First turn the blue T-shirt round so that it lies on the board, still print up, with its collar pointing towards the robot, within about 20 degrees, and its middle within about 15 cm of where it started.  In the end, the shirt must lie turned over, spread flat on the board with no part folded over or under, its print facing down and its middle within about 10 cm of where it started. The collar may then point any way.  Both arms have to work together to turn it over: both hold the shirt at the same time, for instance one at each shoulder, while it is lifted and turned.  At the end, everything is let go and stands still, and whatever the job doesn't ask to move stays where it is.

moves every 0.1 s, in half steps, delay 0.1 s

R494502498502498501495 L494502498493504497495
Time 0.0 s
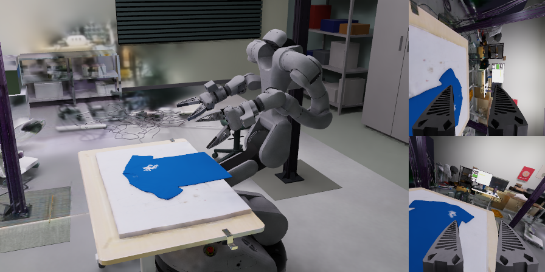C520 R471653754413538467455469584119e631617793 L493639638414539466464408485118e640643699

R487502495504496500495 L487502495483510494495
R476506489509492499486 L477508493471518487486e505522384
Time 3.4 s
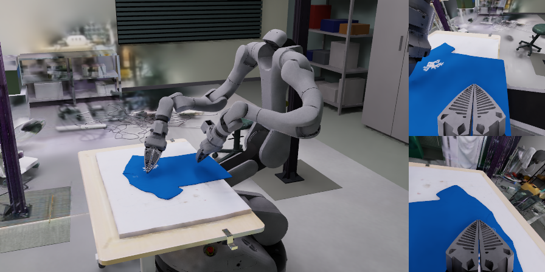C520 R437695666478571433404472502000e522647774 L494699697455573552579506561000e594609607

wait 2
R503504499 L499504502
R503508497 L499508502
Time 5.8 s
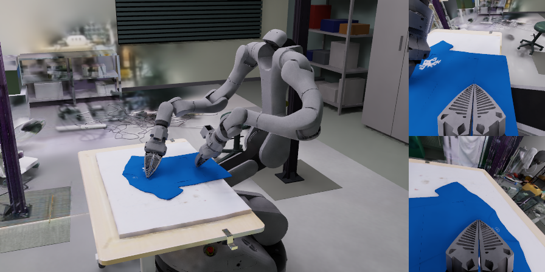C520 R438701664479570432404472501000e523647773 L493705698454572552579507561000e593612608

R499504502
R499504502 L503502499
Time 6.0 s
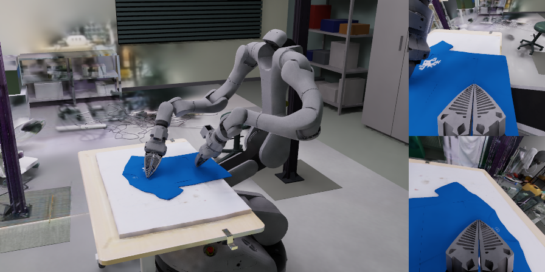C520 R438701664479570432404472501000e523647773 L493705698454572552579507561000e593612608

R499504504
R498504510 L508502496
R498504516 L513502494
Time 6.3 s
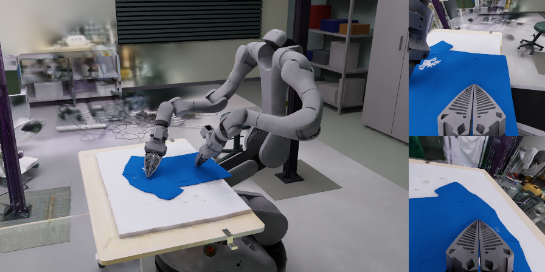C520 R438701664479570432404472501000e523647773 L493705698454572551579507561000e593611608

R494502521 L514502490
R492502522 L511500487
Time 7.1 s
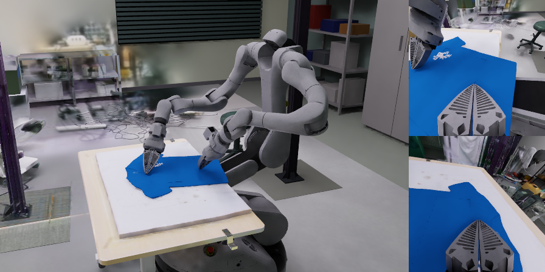C520 R435701673479571432404472501000e522647778 L496704691454572551579507561000e599605606

R498504557 L507504453
R502504556503500499500 L505504453e523484500
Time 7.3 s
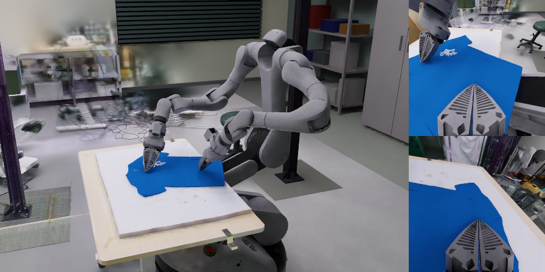C520 R434700679479571432404472501000e523648782 L497704686454572552579507561000e601601605

R506504558503500497500 L500504453499498502500e523492502
R511504557 L503510458
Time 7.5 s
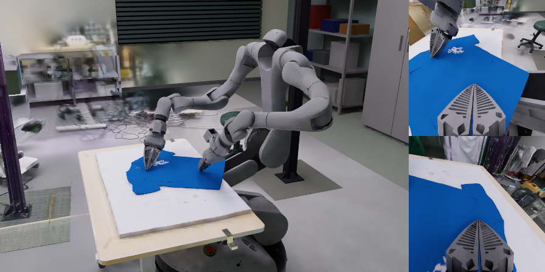C520 R434700684480571433404473500000e524648786 L496704681453572551579507561000e602600605

R513504558501500496500 L498510459
R515506557e506496551 L490506453497500501500
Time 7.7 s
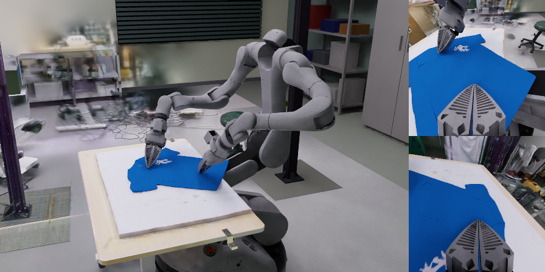C520 R435700688480571433404473500000e524648788 L497704678453572551579508561000e604599605

R520504556503498497500e508494554 L480502450497498503500
R520504556 L475500448496498505500e509512503
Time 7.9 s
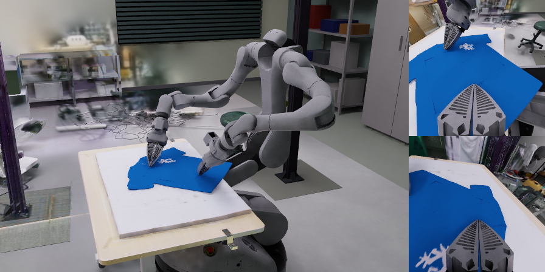C520 R437700694482572433403475500000e525648794 L496705674453572552579507561000e604598605

R525504552501498496500 L471500453496498505500e509522505
R533506549502498494500 L479512471499500502500
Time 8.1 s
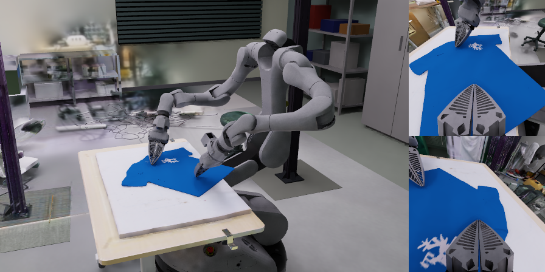C520 R439700699482573434403476499000e527647798 L492704667451572550578510562000e605599605

R538506546 L472508472500500504500
R539504544502498494500e518490556 L462502464498498506500
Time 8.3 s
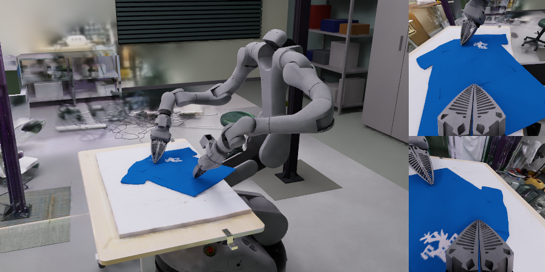C520 R442700704484573434403477498000e528647802 L490705665451571550578510562000e604601606

R545506540502498494500e515486557 L461500466496498505500
R539506544505500498500 L458498469496498505500e489530507
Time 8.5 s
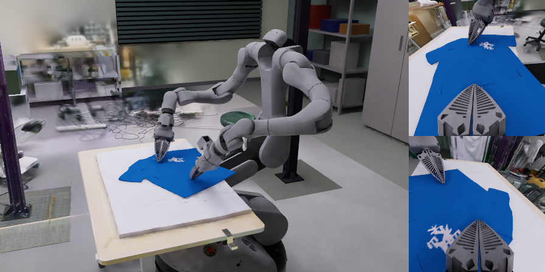C520 R446700707486573434402479497000e530647806 L487705662450571550577512562000e603603606

R544506538504500495500 L454498474498498506500e486532508
R548506533502498494500 L454502481500498504500
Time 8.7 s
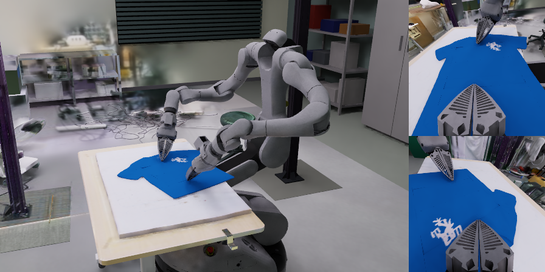C520 R450701711487574435402480497000e532646811 L482705660448570548577514562000e602605606

R552506528502498494500 L451500484498498506500
R555506525504498495500e522484544 L446496484497498507500
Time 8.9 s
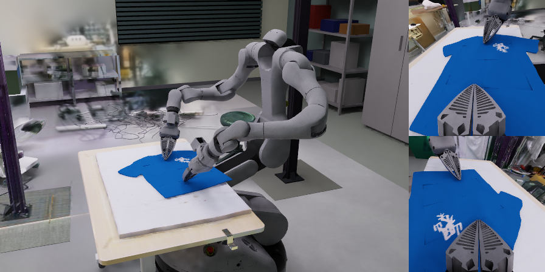C520 R454701713488575435402482497000e535645814 L478705658447570548576514563000e600608607

R557504519503498493500e518482543 L446496491498498506500
R555506518504498495500 L446496495498498506500
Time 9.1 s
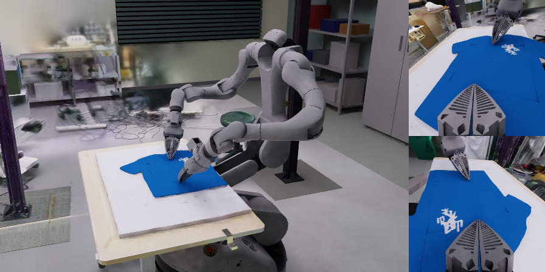C520 R459701715490576435401484496000e537644817 L473705657445569547575516563000e597610608

R555504512504498495500 L445496499498498506500
R557504506502498494500 L444498502498498506500
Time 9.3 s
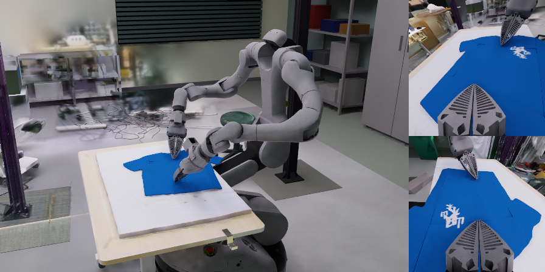C520 R464701717492577436401485495000e539643820 L468705657444568547575518564000e594612608

R557502502 L444498507
R558502498502498494500 L446496512498498506500
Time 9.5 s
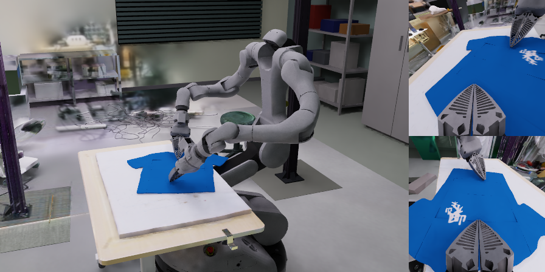C520 R469701717493577436401487494000e541643822 L463705657442568546574519564000e590614609

R559502492502498494500e515492518 L447496516
R555502489e512492515 L447498521497498503500
